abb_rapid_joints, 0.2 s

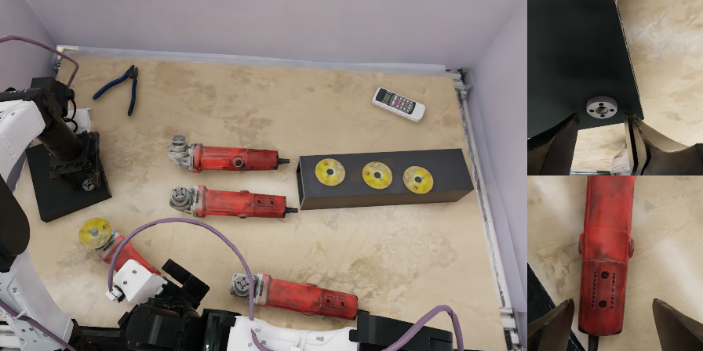R joints 86 108 67 -2 26 14, 120 153 78, 49 60 -63, 82 -57 9, 73. L joints 11 122 94 -61 1 0, 363 371 47, -1 0 -100, 18 -98 0, 46. Camera 42 -24 822, 41 -1 -91, 3 -100 2
T_ROB_R: MoveAbsJ [86.3,108.4,67.1,-1.7,25.8,14.0], vmax, fine, tool0;
T_ROB_R: g_MoveTo 72.9;
T_ROB_L: MoveAbsJ [10.8,121.8,93.7,-61.3,0.7,-0.3], vmax, fine, tool0;
T_ROB_L: g_MoveTo 46.4;

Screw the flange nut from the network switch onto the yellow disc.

T_ROB_R: MoveAbsJ [87.4,107.2,66.0,-1.0,28.2,21.2], vmax, fine, tool0;
T_ROB_R: g_MoveTo 73.8;
T_ROB_L: MoveAbsJ [10.8,122.0,92.4,-58.8,0.7,-0.4], vmax, fine, tool0;
T_ROB_L: g_MoveTo 45.5;
